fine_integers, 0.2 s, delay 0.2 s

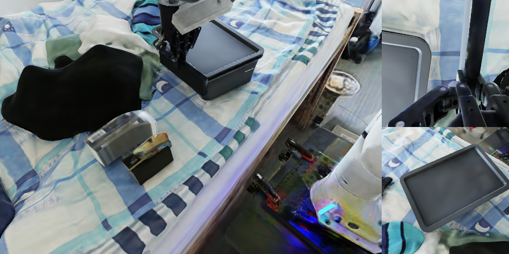R 495 141 182, 3 -2 -100, 8 100 -2, 16. Camera 76 495 563, 48 -43 -76, -70 -71 -3
49528,14117,18245,1307,31093,-275,1568

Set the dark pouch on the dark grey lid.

56493,673,18853,2116,31371,19,36
